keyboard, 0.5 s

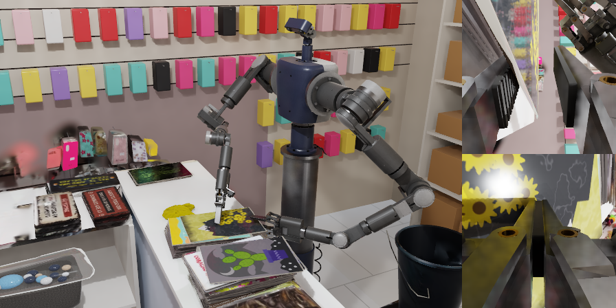R -51 839 1557, -12 76 -64, -13 -65 -75, 0. L 93 849 1564, -89 2 46, -2 -100 1, 24. Camera 922, 0 34 94, 100 0 0

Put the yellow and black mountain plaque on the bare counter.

R> a14 r54 s3 i1 L> a1 f1 s1 x24
